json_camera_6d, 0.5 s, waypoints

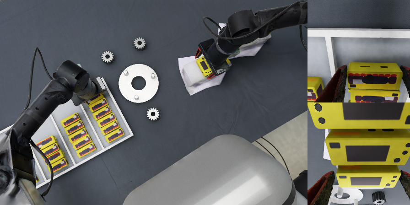R 156 -114 868, -24 29 93, 45 88 -16, 71. L -203 -19 912, -1 18 98, 87 -49 9, 60. Camera 919, 0 -18 -98
{"right": {"position": [0.156, -0.114, 0.868], "rotation": [0.859, -0.383, 0.340, 0.455, 0.876, -0.161], "gripper": 0.071}, "left": {"position": [-0.203, -0.019, 0.912], "rotation": [-0.500, -0.853, 0.153, 0.866, -0.491, 0.095], "gripper": 0.060}}

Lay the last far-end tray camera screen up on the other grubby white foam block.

{"right": {"position": [0.146, -0.120, 0.842], "rotation": [0.818, -0.391, 0.421, 0.486, 0.863, -0.142], "gripper": 0.074}, "left": {"position": [-0.199, -0.034, 0.877], "rotation": [-0.529, -0.825, 0.196, 0.843, -0.537, 0.015], "gripper": 0.047}}
